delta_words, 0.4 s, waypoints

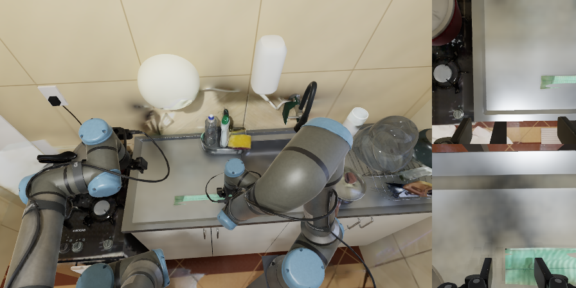R 70 1111 459, 0 100 0, -100 0 -6, 47. L -320 796 430, -2 99 17, 100 0 6, 88. Camera 1146, 0 82 57, 100 0 0

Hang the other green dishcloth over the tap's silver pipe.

R left 1 down 15 near 1 tipaway 0 close 1 L right 0 tipaway 0
